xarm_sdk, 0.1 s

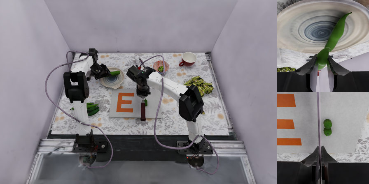R 282 -4 118, 32 -1 -95, 0 -100 1, 2. L 489 239 70, 16 -25 -96, 92 40 6, 16. Camera -198 2 934, 53 2 -85, 2 -100 -2
right.set_servo_cartesian([282.2, -4.3, 117.5, 179.2, -18.5, 0.5])
right.set_gripper_position(20)
left.set_servo_cartesian([488.5, 238.7, 70.2, 176.7, 16.9, 112.6])
left.set_gripper_position(146)

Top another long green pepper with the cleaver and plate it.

right.set_servo_cartesian([282.3, -3.9, 115.5, 179.1, -18.3, 0.3])
right.set_gripper_position(0)
left.set_servo_cartesian([494.2, 245.6, 51.3, 176.3, 16.4, 112.2])
left.set_gripper_position(0)
